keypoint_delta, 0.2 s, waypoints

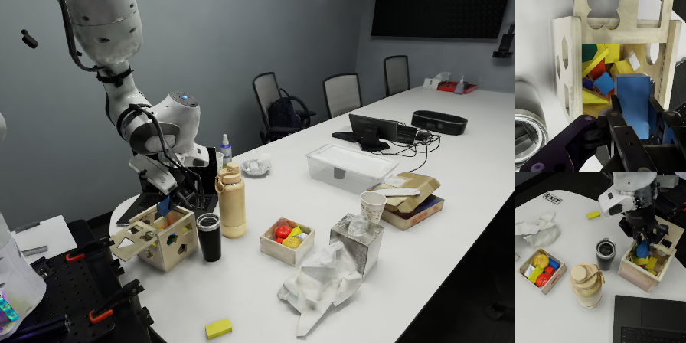R -276 479 762, -31 93 18, -78 -36 51, 30. Camera 675, -1 45 89, 100 2 0

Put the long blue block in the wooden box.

R466543512473490511519511481
